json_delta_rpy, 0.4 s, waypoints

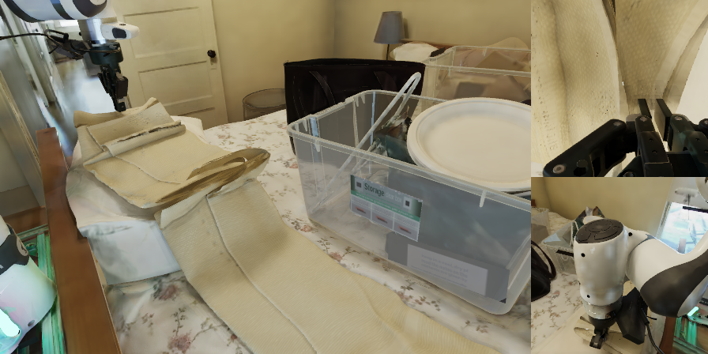R 317 410 260, -1 -1 -100, -21 98 0, 12. Camera 185 -547 539, 45 74 -51, 84 -54 -4

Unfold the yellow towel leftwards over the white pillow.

{"arm": {"position": {"x": -1.2, "y": 72.1, "z": -10.0}, "rotation": {"roll": 0.2, "pitch": -0.2, "yaw": 1.9}, "grip": 0.00}}
